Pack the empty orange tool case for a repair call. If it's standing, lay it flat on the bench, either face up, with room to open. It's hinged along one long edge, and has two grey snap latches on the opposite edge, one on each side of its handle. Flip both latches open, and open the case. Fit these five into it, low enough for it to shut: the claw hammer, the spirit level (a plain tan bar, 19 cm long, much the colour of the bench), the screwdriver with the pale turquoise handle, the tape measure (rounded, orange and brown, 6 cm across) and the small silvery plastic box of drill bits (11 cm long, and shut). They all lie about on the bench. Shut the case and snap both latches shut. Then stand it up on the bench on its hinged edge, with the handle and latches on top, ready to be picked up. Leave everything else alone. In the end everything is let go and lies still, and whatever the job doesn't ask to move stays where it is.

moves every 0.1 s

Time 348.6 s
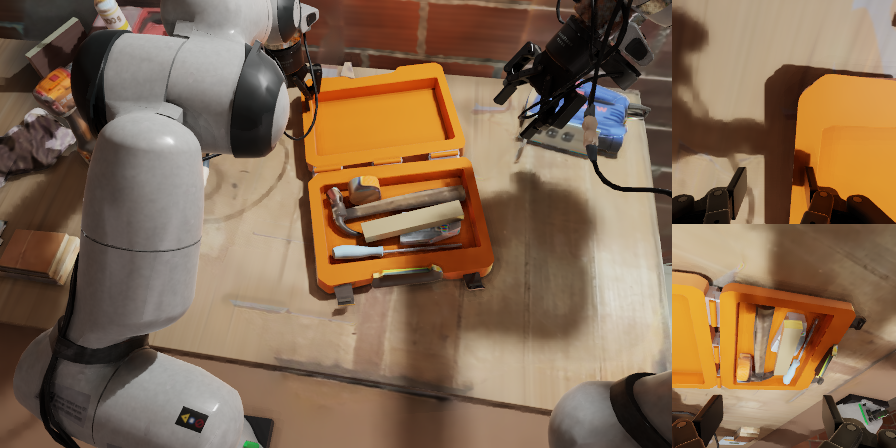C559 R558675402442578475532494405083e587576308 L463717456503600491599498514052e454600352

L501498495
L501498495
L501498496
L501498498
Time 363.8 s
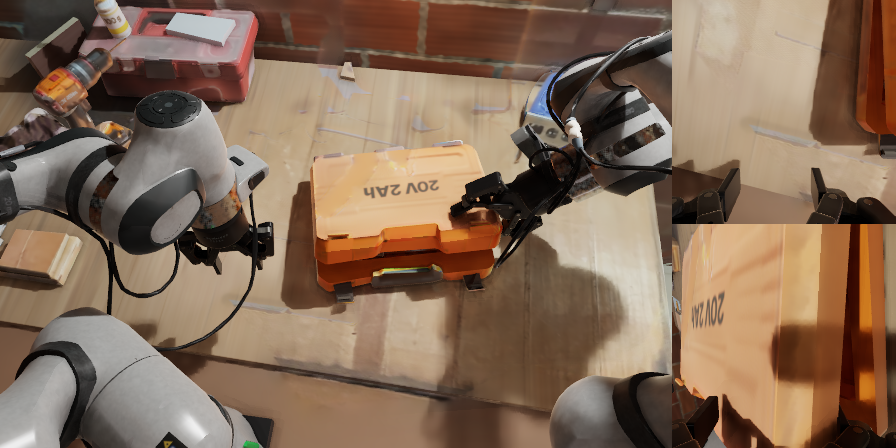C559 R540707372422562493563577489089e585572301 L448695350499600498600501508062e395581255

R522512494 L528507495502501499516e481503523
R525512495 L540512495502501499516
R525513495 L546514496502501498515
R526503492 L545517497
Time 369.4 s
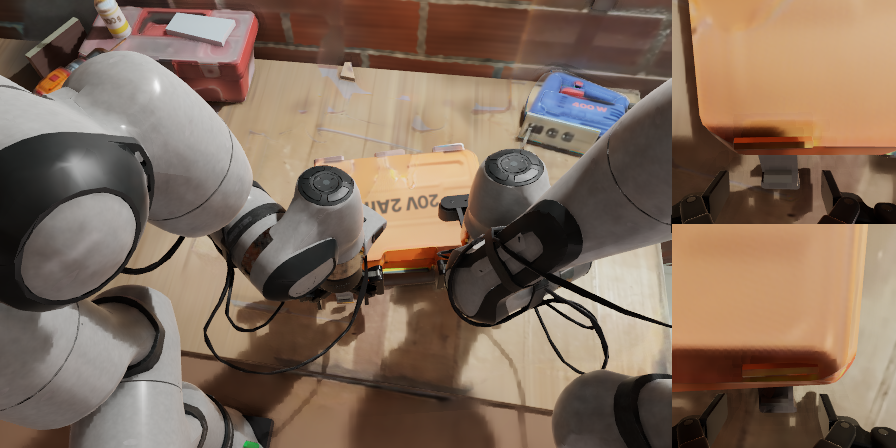C559 R545727351499600499600501507077e572567291 L488725346500600500600500507078e442564301

hold
hold
R502499500500500500468 L501500498500500500468
R503498499500500500468 L501500497500500500468
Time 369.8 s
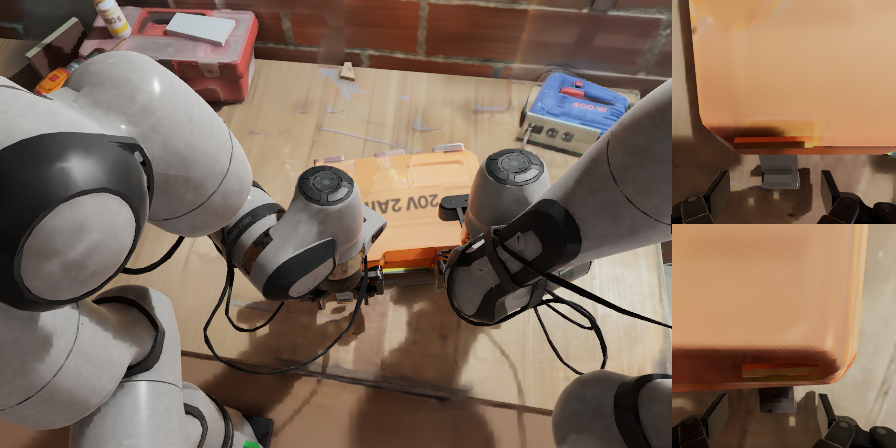C559 R545727351499600499600501507068e572567291 L488725346500600500600500507069e442564301

R504498499501499499469 L502500496500499500469
R505498499501499499486 L502500496500499500485
R505498499 L502500497
R505498499 L502500498
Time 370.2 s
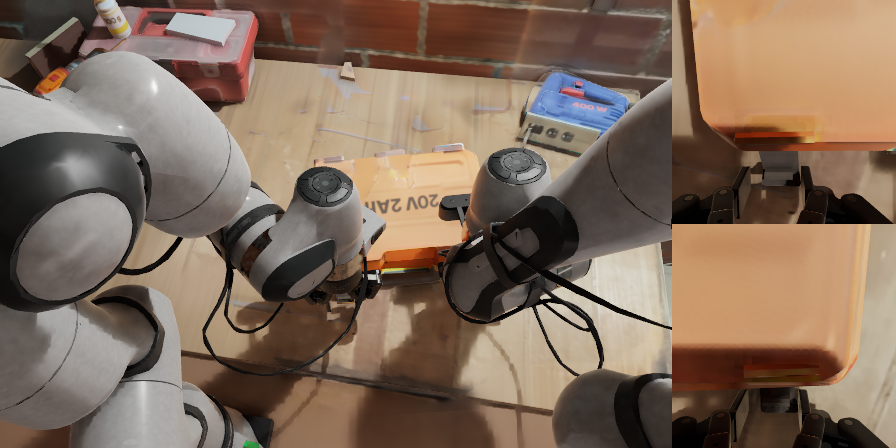C559 R545727351498600499600502507046e572567290 L488725345500600499600500507046e442564301

R505498499501500498460 L502500498501499500460
R505498499501500498460 L502500499501499500460
R505498499501500498460 L502500499501500500460
R503499498501500498468 L500500500500500500468
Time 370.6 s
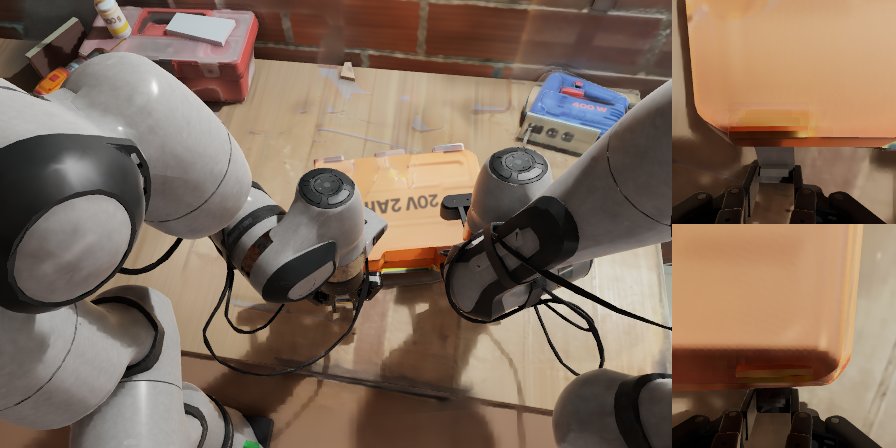C559 R546727351498600499600502507031e572566290 L488725345500600500600500508032e442564301

R502499498501500499468 L500500500500500500468
R502499498501500499468 L500500500500500500468
R502499498
R502499498
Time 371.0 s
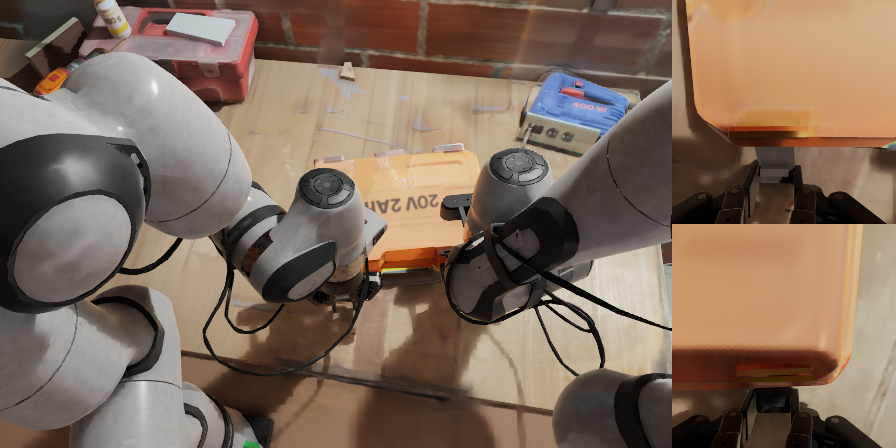C559 R546727351498600500600502507031e572566290 L488725345500600500600500508032e442564301

R502499498
R503499498
R502494499492500498490
R501490500484500497490
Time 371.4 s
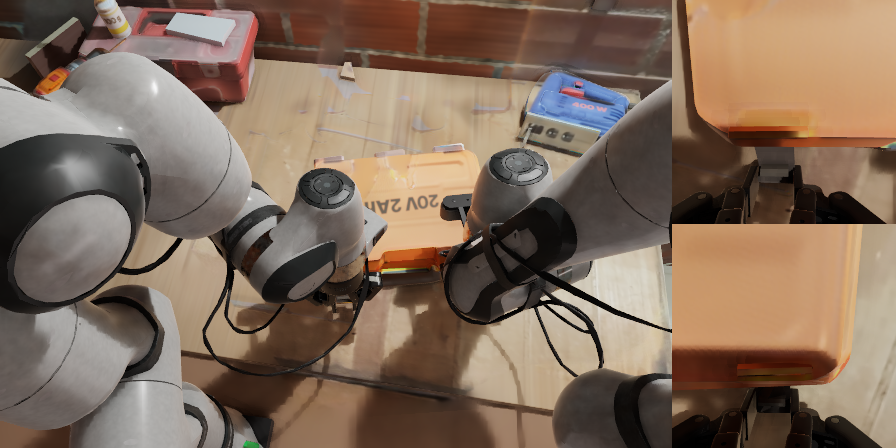C559 R546726351499600498600501507031e571566290 L488725345500600500600500508032e442564301

R501485501477500497490
R501482503473499498490
R501481506473500500490
R500483507473500502490
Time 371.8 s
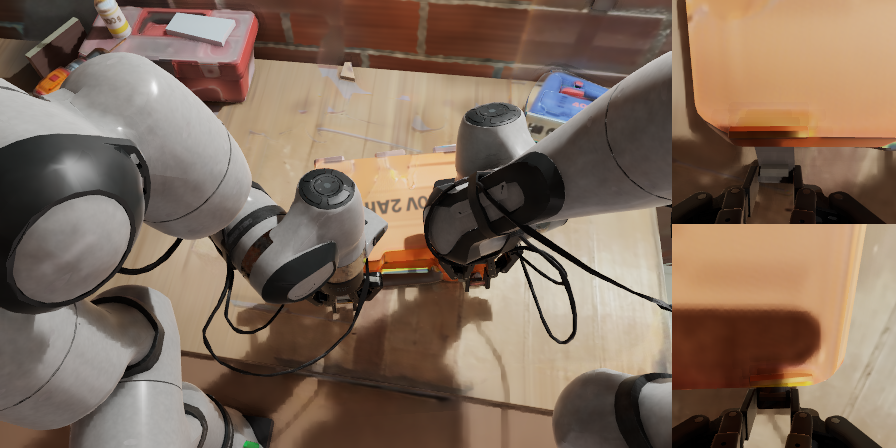C559 R546720351505597477600497508031e572567291 L488725345500600500600500508032e441564301

R500486508479501503490
R500489508484501503490
R500491507488500502490
R500491506491499501490
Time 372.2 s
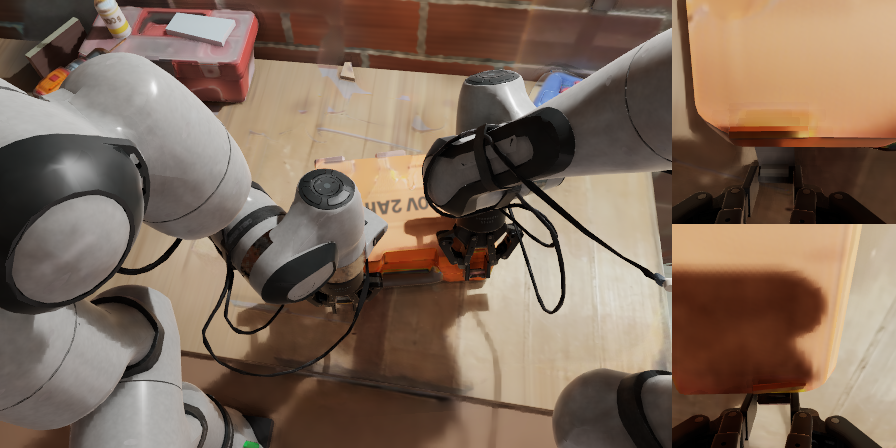C559 R546716354503594466600499506031e577569296 L488725345500600499600500508032e441564301

R500490506492499501490
R500489507492498501490
R500490506487498500490
R500491507483498500490 L500500502
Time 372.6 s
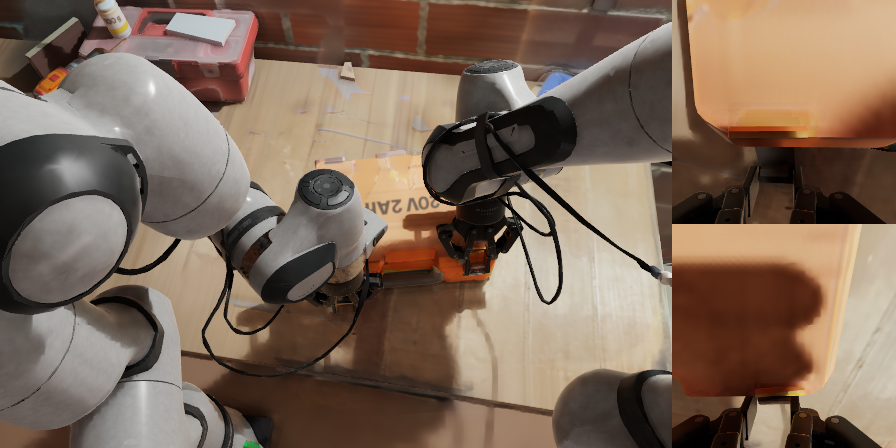C559 R546714355503593463600499506031e578570299 L488725344501600499600499508032e441564301

R500494508477499500490 L499501503
R500498509473500499490 L499501503
R499501509470501499490 L498502503
R499503511469501499490 L498502503
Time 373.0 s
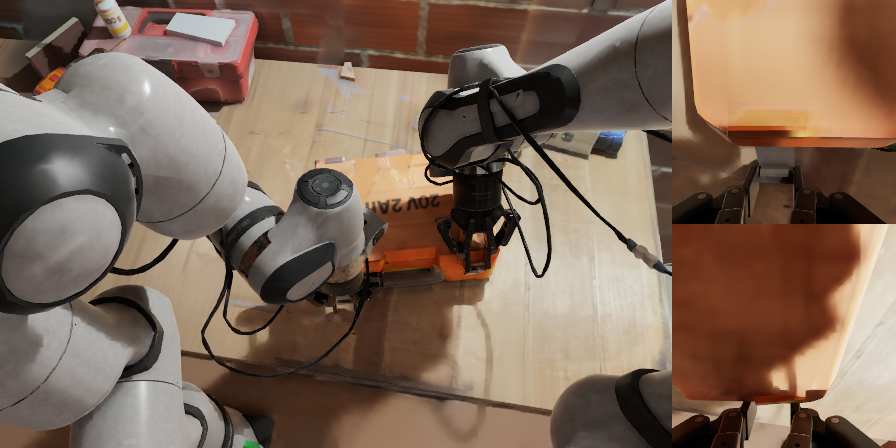C559 R546712355504585448600500509031e583575308 L489724344501600499600499508032e440564301

R499505509476502498490 L498497504493500501490
R499508508484502498490 L498492505485500500490
R499509507491502499490 L498487506478501499490
R500509506495501499490 L500483506474501498490
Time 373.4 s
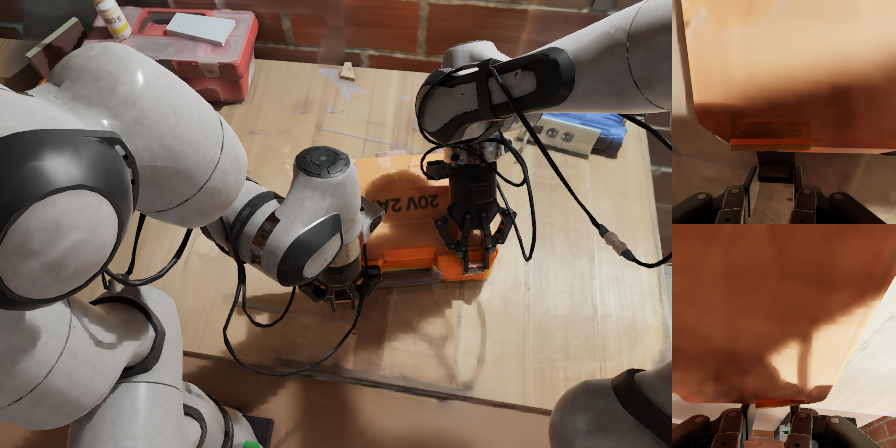C559 R545712355505575434600501508031e586584319 L488722345501599485600500508032e440564301

R502510506496501499490 L501480507475500498490
R503511506497501499490 L502480509476501498490
R503511506497501499490 L502482512484502500490
R503511506497501499490 L501485513490502501490
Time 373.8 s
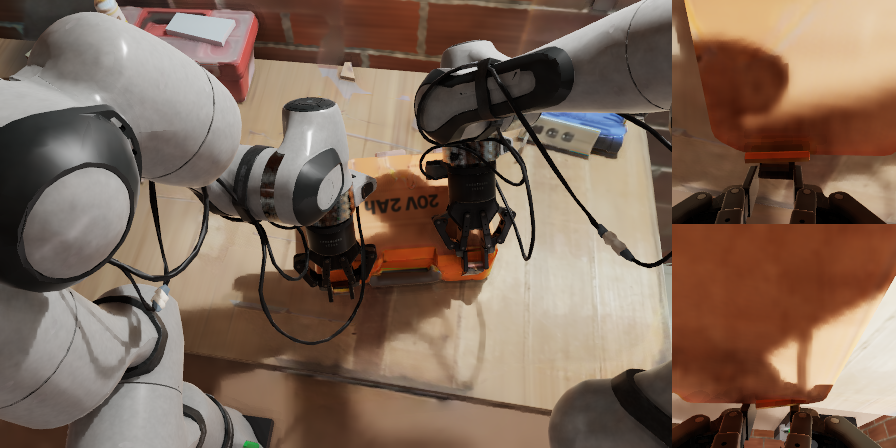C559 R545712355505575434600501508031e586584319 L488716346506594465599498510032e439565303

R503511506497501499490 L501488513495503502490
R503511506497501499490 L501489512496503501490
R503511506497501499490 L501489512497503501490
R503511505497501499490 L501489513497503501490
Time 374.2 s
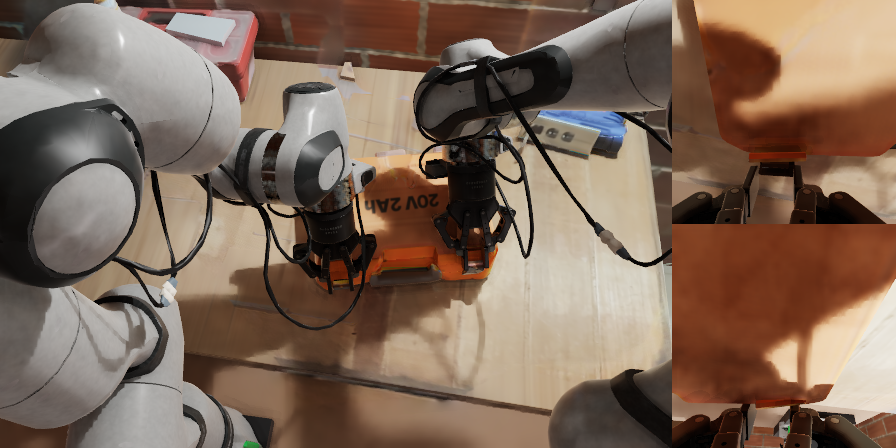C559 R545712355505574433600500508031e586585320 L488713348506592461599499511032e440565303

R502512505 L501491513493504501490
R502513504 L500492513489504501490
R502512504 L500495513482504500490
R502510504 L500499511478504500490
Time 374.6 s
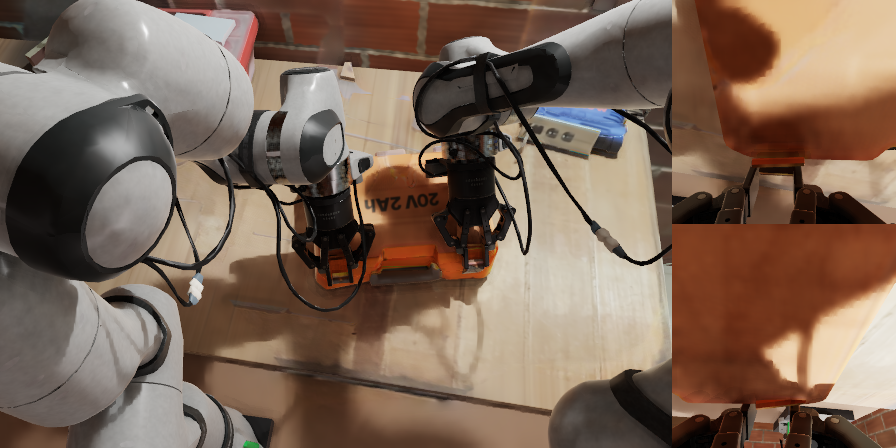C559 R545711355506573431600500509031e586585321 L487710350508588453599498512032e447566305

R502508504 L500502511475505500490
R502505505 L500505510473505500490
R502505505 L500507508480505501490
R502505505 L501508505487505501490
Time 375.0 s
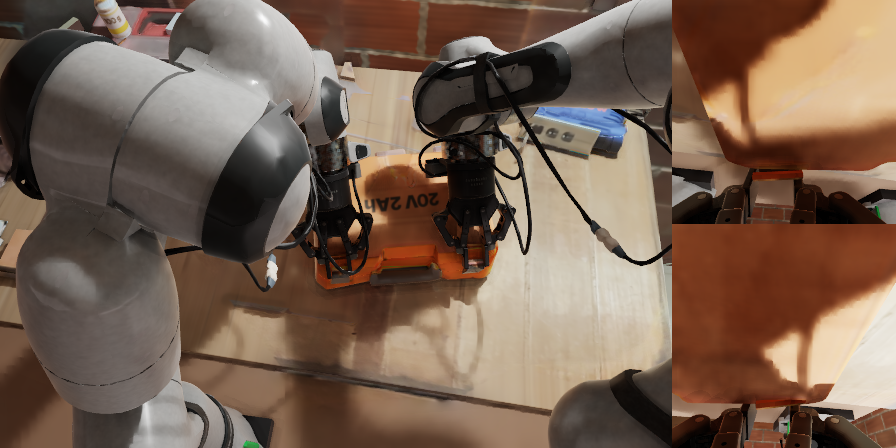C559 R545711355506572431600500509031e586585321 L487709353509576435599499512032e466573311

R502505505 L501509502494505501490
R502504505 L501509499497505500490
R502504505501502500523 L501509497498504500522
R502504505501502500523 L501508496498504500522
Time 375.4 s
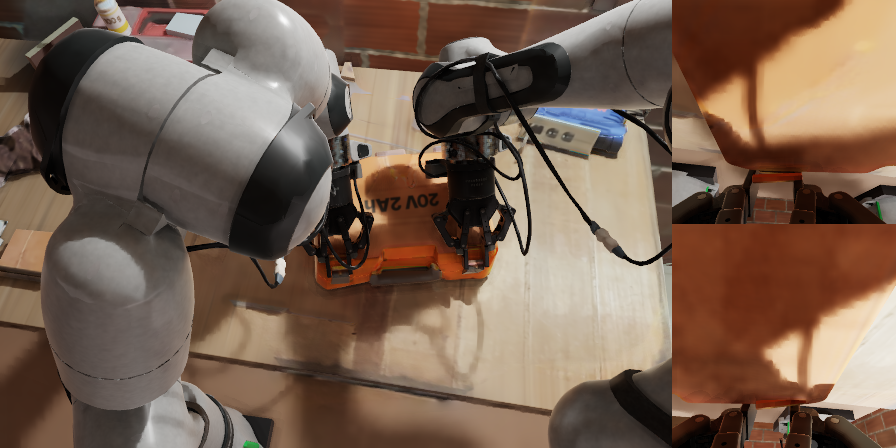C559 R545711355506572431600500508034e586585320 L487709353508574433599500512035e468575313

R503496504508502500523 L501502495506504500522
R503489502516501501516 L501495496515504501516
R504483497523500502500 L502494495523504501500
R505477494528500502500 L507489490526502500500
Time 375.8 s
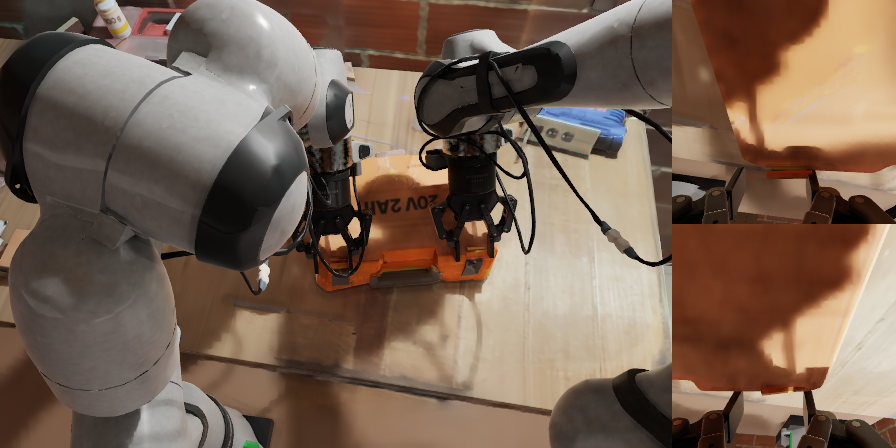C559 R544709359503580440600501507053e584580314 L484709355500583444600505507054e461571309

R511472491530500502500 L511489486527501497500
R520470483529499500500 L513491484526500495500
R529474479527499498500 L514494484525499494500
R534480479524499496500 L515496485522500494500
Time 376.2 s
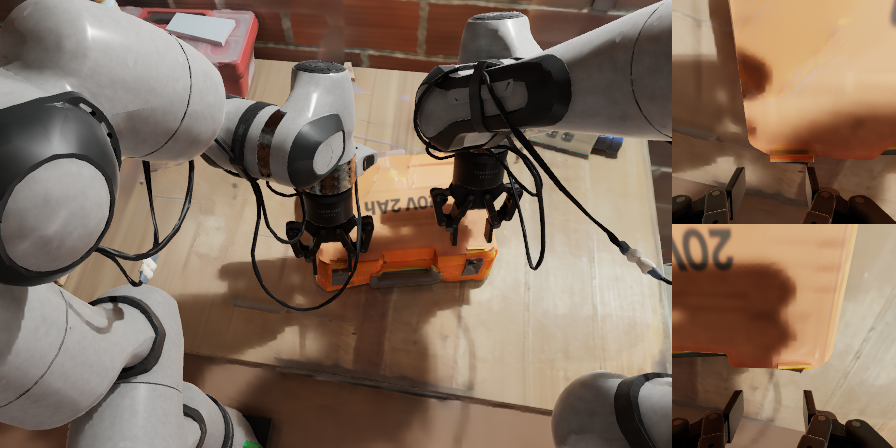C559 R543699361498593464600505507053e572567291 L485708353498595468600505508054e434564302

R534486481521500496500 L513498488518500495500
R529494484514500496500 L509500492520501497500
R523501486508500497500 L505502496523501499500
R516505488504500499500 L504506496518501500500
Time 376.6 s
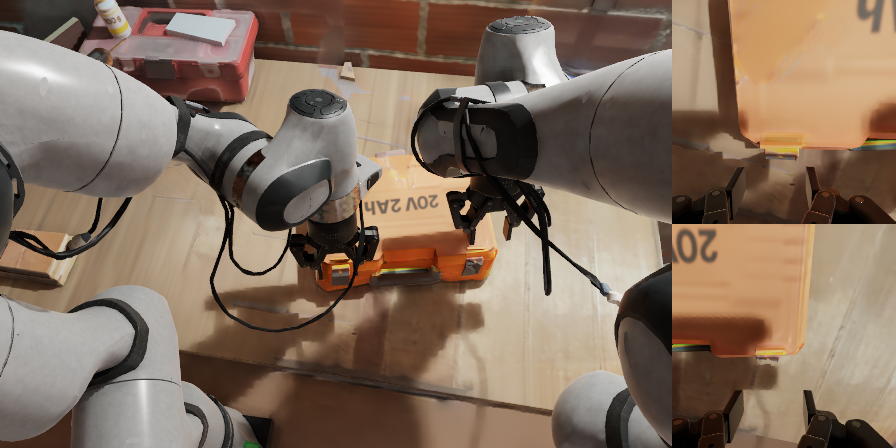C559 R548695359502598478600499508053e560564273 L487707352500599487600501508054e421565298

R509508490 L504508493510500499500
R507509491 L502509494505501499500
R507508491 L501510498
R507507491 L500511500
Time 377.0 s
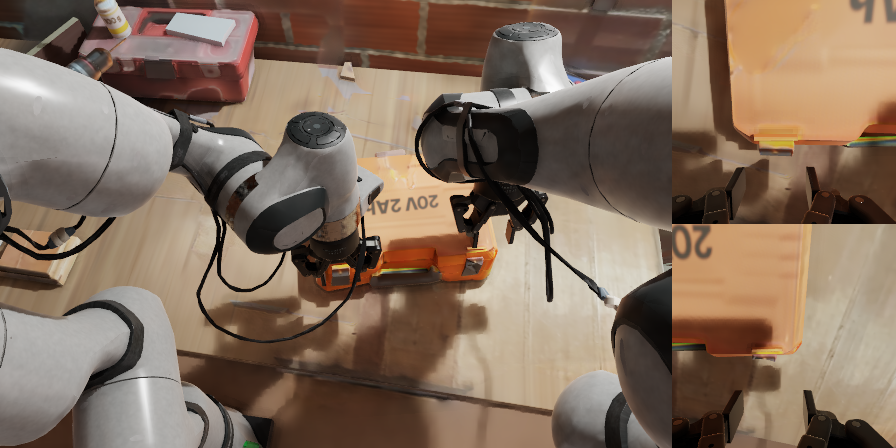C559 R550696358501598479600501508053e559564271 L488709350502600495600498508054e420565295

R505504493 L500513500
R503500496 L499513501
R501498499 L498512502
R500497500 L497511503
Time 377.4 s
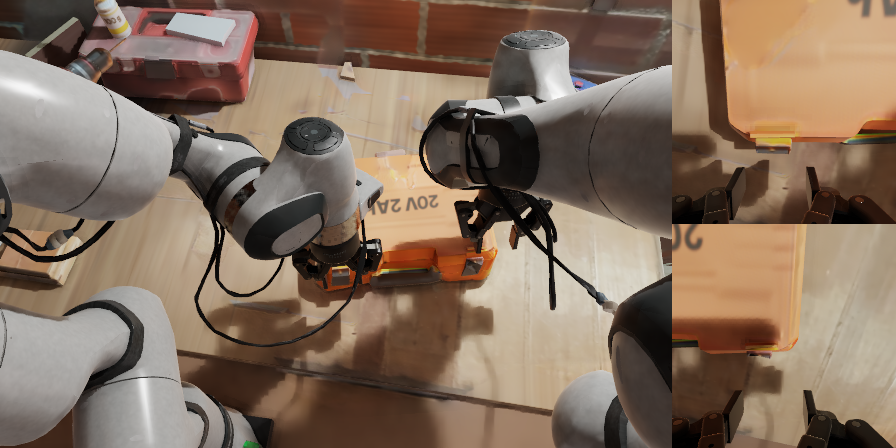C559 R551697356501598479600501508053e558564271 L488710349503600496600497508054e420565295

R499498500 L497510504501500503500
L497510504501500503500
R498501499 L497510503500500503500
R498501499 L497508503
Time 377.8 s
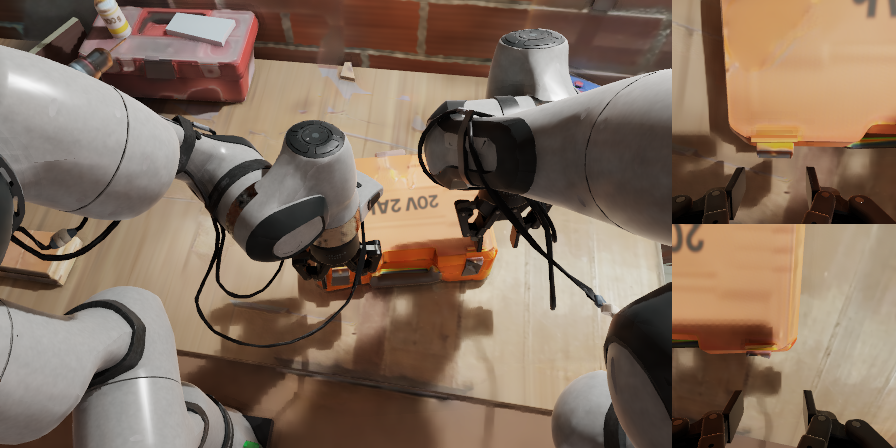C559 R551697357502598480600500508053e558564269 L488712350502600496600498508054e422564296

L499505502
L501501502
L504498502
L505496501
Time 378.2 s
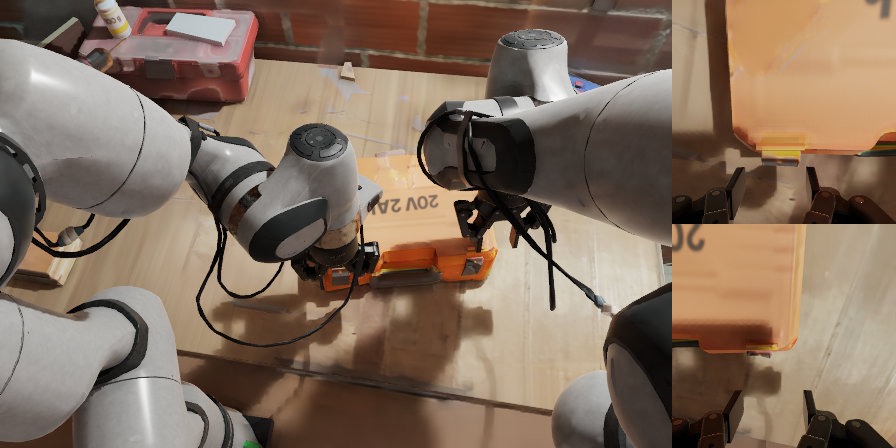C559 R551697356502598480600500508053e557564269 L487713351500600497600500508054e425564297

L504497499
L502498498
L500499497
L499499498
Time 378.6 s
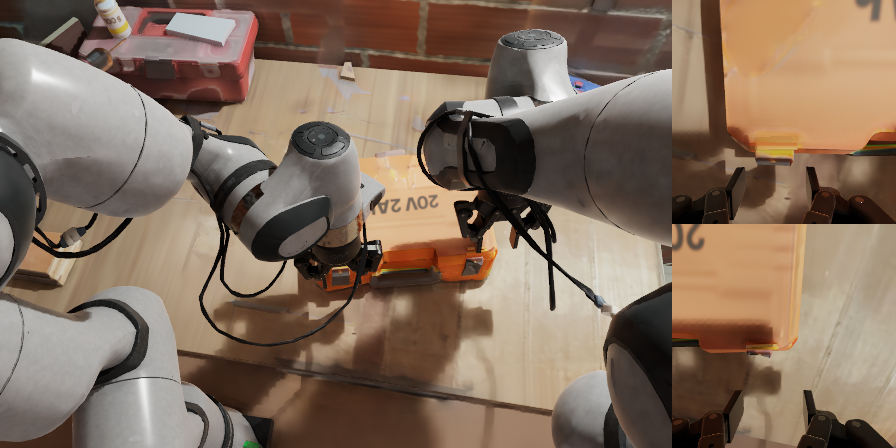C559 R551697356502598480600500508053e557564269 L488713351501600497600500509054e425564297

L499499498
hold
hold
hold
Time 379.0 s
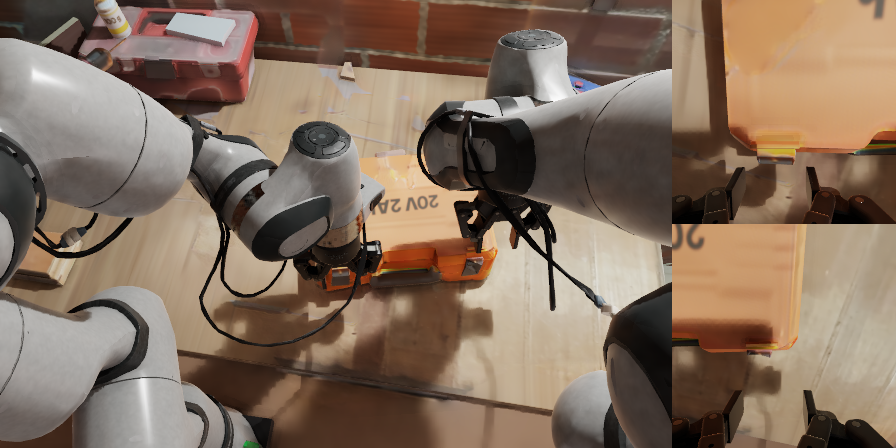C559 R551697356502598480600500508053e558564269 L488713351500600496600500509054e425564297

R514497502499501500535 L499501504500502500492
R528493503499501500535 L498504508500502499492
R541489504499501500535 L497506512500502500492
R550486507500499500521 L496507513
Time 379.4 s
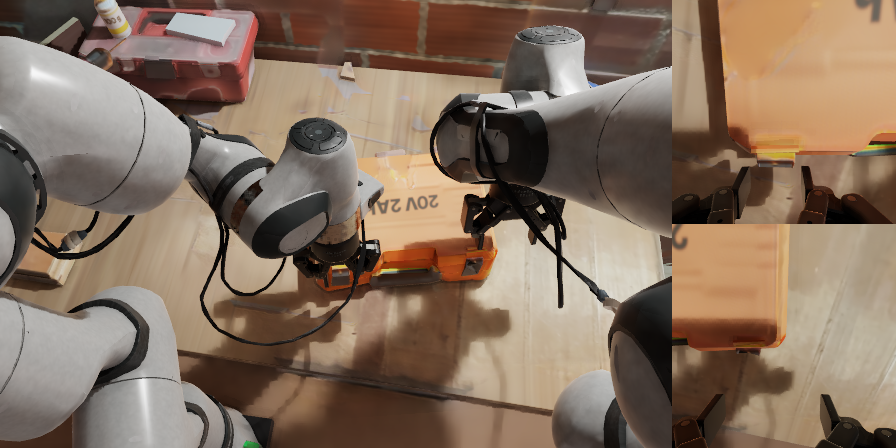C559 R555696356500598479600501506080e558564270 L488713351501600495600499507046e425564297

R554484509500499499509 L497508513
R546484513500501501500 L498508511
R537484516500504504500 L499507508
R524487517499508509500 L499506507
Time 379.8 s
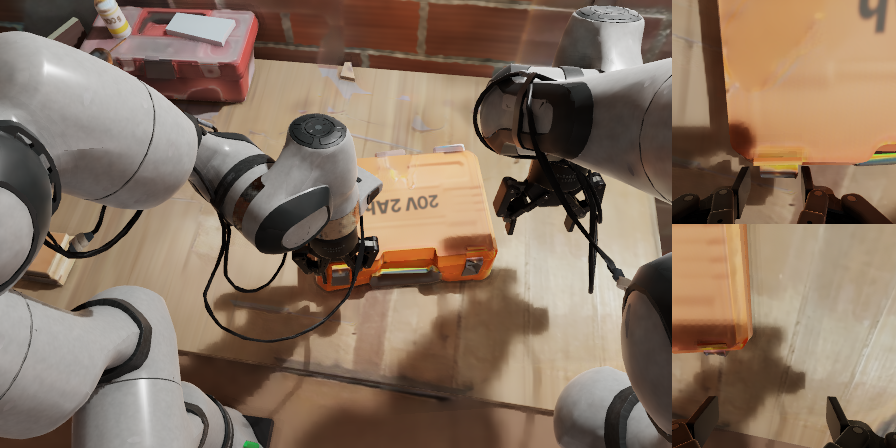C559 R568692359496598479600505502089e561564271 L487713353501600495600500507046e427564298

R514491517499512515500 L499505506
R505496518498515519500 L500505505502500500460
R501499519498516522500 L500505505502500500460
R499500521498516522500 L499505504501500500460
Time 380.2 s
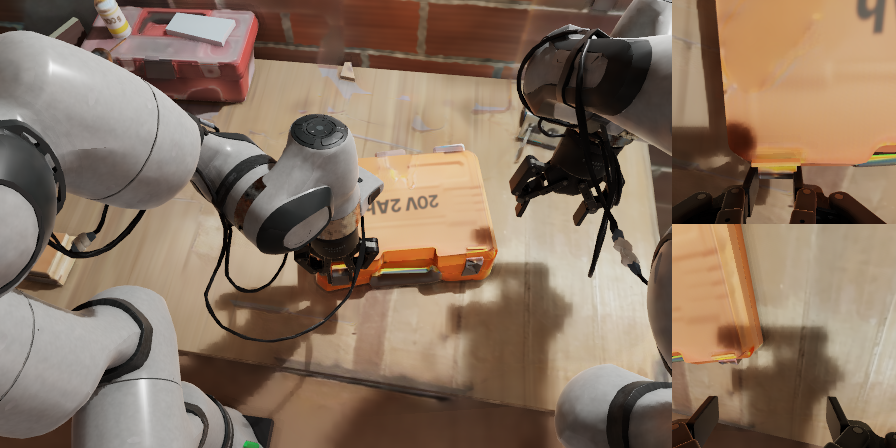C559 R569690363476595480597521486089e566564275 L487714354501600495600500506032e428564299

R497501522498516523500 L497502503501500500468
R495500523498517523500 L497494504499500500468
R494500524497517523500 L497485505497500500468
R494499524498517522500 L497475509494500500490
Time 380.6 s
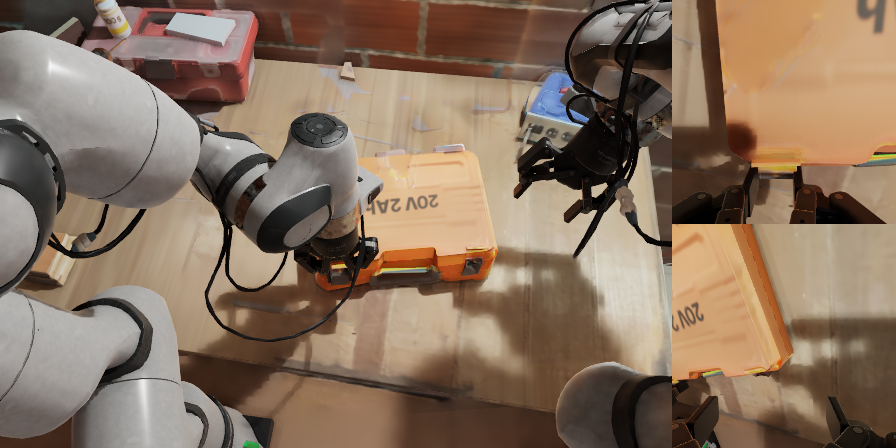C559 R567689369453587485585541468089e573564281 L487713354500600494600500506032e428564299

R494499525498516522500 L497466511491500499490
R494499524498516522500 L499457514487499498490
R494499524498516522500 L501450516484498497490
R495500524498517522500 L502445518482498496490
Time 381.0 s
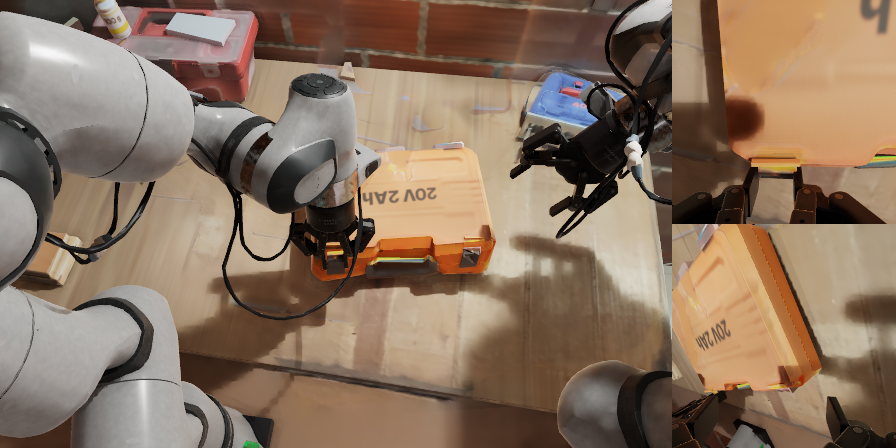C559 R563688375433574494568557453089e580566286 L485706357498598481600503505032e427564300

R495500524499517522500 L502443521481498496490
R495500523499517522500 L502444523480498496490
R496500522499517521500 L501447525480498497490
R496500522498517521500 L501451526480499499490
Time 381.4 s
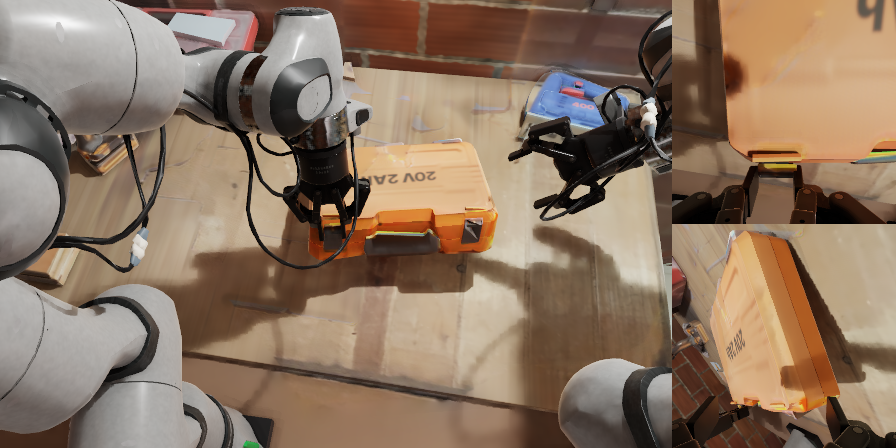C559 R560687381419558507544568441089e587568291 L485692363504593462600498506032e431565302

R496500522498517521500 L500454527480500501490
R496500521499517522500 L500458528482500502490
R496501520499516521500 L500462527484501502490
R499503513499512515500 L500471521488501503490
